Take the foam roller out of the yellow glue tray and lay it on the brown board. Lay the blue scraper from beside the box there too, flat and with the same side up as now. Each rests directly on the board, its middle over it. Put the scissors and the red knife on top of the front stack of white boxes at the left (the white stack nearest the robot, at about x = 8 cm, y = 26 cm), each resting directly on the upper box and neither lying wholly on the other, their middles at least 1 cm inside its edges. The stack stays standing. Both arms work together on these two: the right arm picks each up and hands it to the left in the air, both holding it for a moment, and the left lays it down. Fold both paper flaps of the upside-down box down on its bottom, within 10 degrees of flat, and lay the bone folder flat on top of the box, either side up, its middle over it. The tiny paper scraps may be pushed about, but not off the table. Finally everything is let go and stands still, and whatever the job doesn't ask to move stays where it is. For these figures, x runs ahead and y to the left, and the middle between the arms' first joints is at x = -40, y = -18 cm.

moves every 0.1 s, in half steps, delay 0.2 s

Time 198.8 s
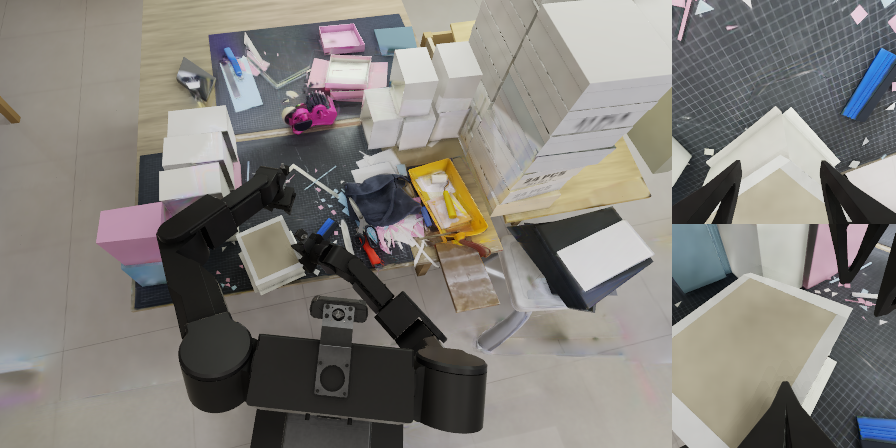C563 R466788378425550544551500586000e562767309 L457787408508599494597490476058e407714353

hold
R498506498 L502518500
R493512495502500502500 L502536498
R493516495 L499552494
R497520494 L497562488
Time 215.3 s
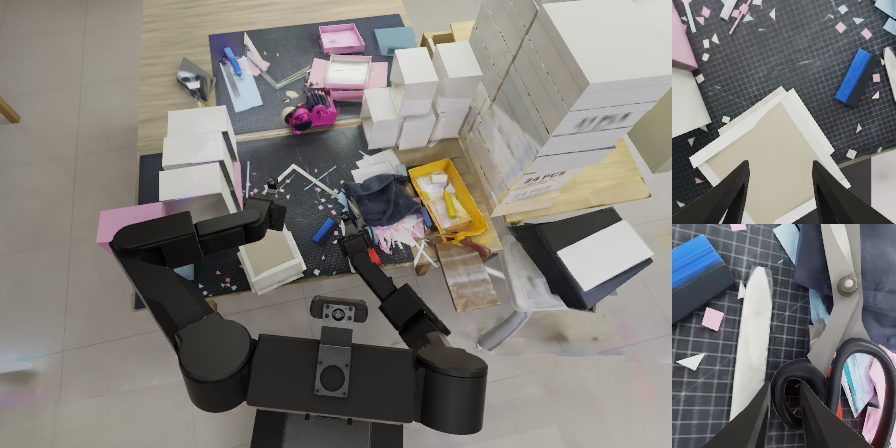C563 R517812395506587550593477530022e565765312 L453770390505595530598500483046e388704343

R497506494498500500493
R498504496
R498502498
hold
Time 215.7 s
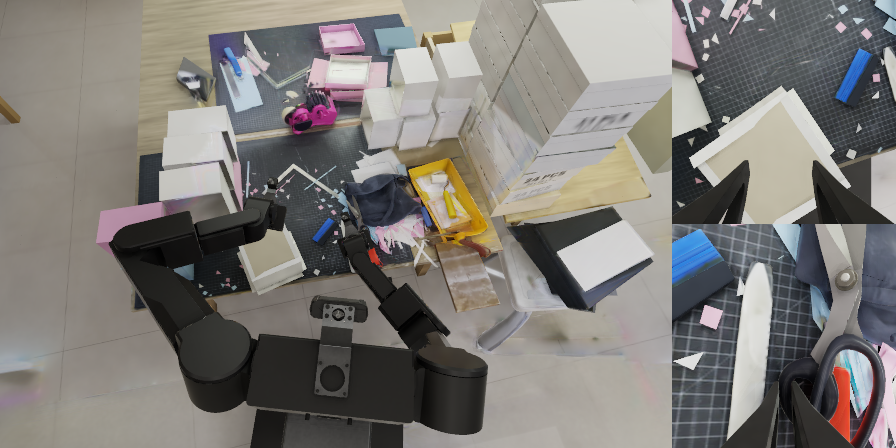C563 R517813395506587549593477529009e564765312 L453770390505595530598500483046e388704343

R498494496494500499500
R498486496490500497500
R503472494492500497500
R507458491496500498500
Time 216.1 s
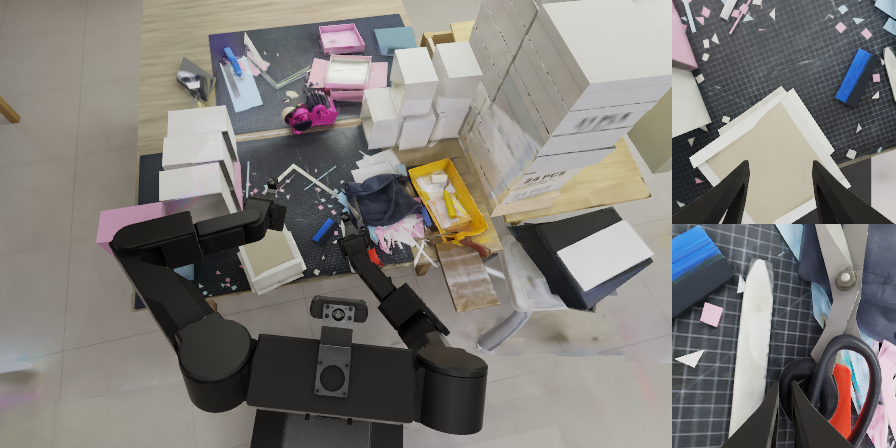C563 R517813393508589545593477529009e564765313 L453770390505595530598500483046e388704343

R503442494497500512500
R504434500499498526500
R509430507501502532500
R513428511501504532500
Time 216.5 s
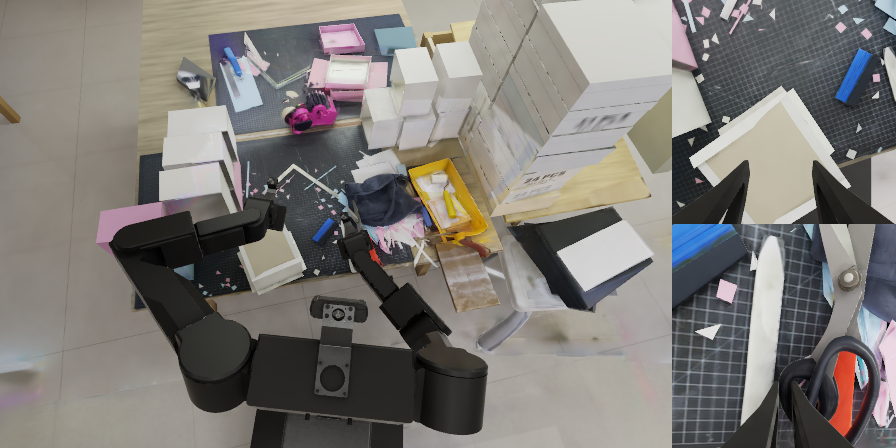C563 R516809388500593536594488531009e567764312 L453770390505595530598500483046e388704343

R509430509499502532500
R507432509499502534500
R509434509499502532500
R513434507499502532500e534488499
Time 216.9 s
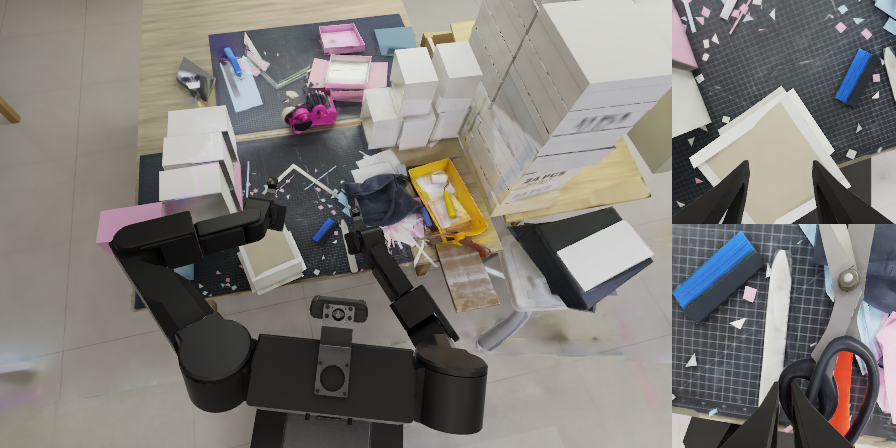C563 R516800387478593530595513529009e572764309 L453770390505595530598500483046e388704343

R511434507499504532500e536486501
R517434510501504528500
R513436513501502526500
R509440511502502524500
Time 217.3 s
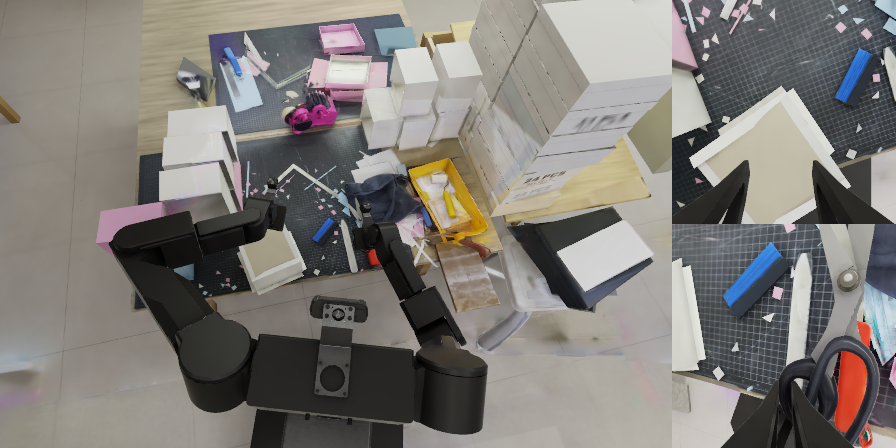C563 R516793385456587523589538525009e576764307 L453770390505595530598500483046e388704343

R509452511504502516500e533482509
R511460511505502510500e537476512
R515470511508498499500
R504466516510498499500
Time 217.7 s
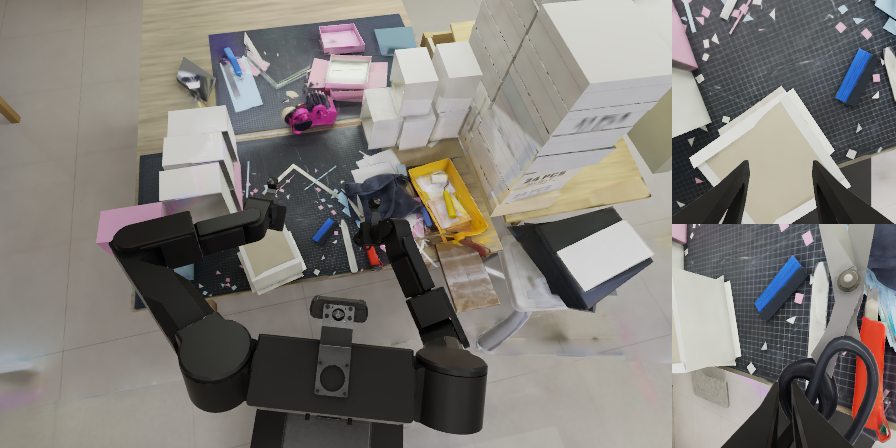C563 R517788384446581520583550522009e578763307 L453770390505595530598500483046e388704343

R500466516510498499500
R501472514508498499505
R503478510506498499505
R500500500500500500505
